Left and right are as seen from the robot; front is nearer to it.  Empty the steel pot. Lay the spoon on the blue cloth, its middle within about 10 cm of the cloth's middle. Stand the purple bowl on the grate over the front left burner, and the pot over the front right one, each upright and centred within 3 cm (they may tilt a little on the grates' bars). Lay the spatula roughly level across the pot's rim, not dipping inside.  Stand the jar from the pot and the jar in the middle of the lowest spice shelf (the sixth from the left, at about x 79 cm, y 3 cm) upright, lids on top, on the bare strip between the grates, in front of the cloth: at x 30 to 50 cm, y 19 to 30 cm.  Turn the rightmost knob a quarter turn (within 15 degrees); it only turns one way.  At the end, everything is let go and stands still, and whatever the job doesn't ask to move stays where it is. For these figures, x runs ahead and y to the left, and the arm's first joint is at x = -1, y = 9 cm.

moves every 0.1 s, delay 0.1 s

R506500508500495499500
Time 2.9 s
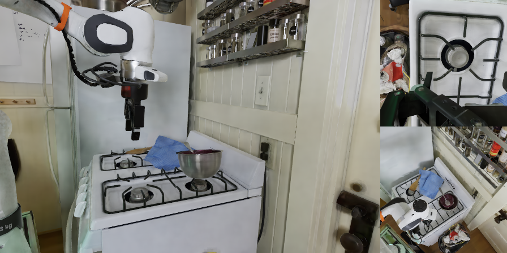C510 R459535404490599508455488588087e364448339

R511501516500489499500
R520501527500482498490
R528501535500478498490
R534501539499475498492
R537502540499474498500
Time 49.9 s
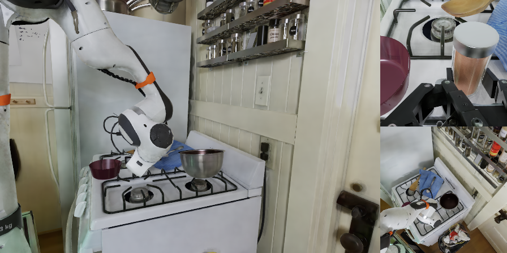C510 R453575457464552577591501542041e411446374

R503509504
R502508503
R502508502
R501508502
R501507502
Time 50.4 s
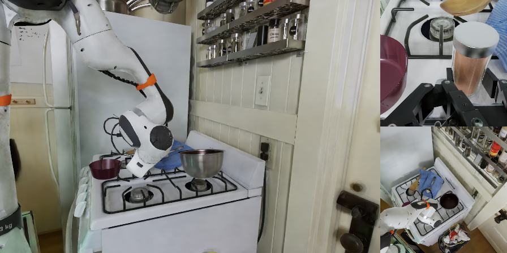C510 R453576458464551578591500542041e412447374

R501507502499499502518
R501507502499499502518
R501507501499499502518
R500506501499500502512
hold
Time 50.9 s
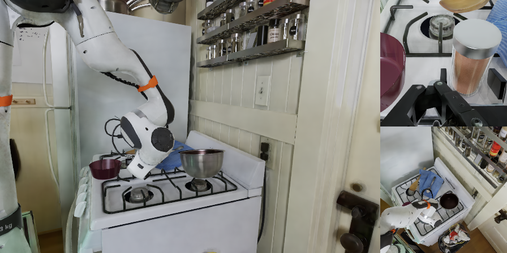C510 R453578458464552577591501542057e413448376

R500497500
R500494500
R499494500
R498494499
R497495499
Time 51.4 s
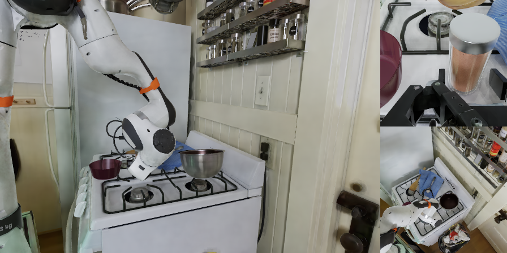C510 R454579459463552577591502542059e414448377

R498495499
R498496499
R498497498
R497499498
R497500498
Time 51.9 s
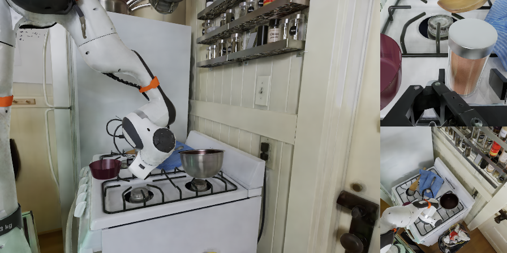C510 R454578459463551578591501542059e414448376

R497501498
R498501499
hold
hold
hold
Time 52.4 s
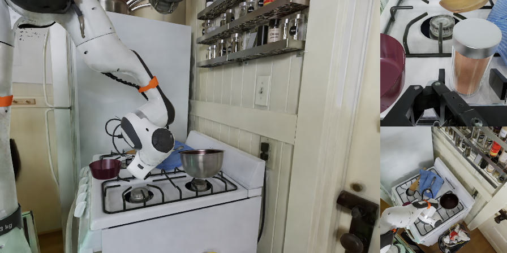C510 R453578458463551578591502542059e413448376

hold
R504495493
R507491485
R511476477
R513463472
R511443476
R507429482
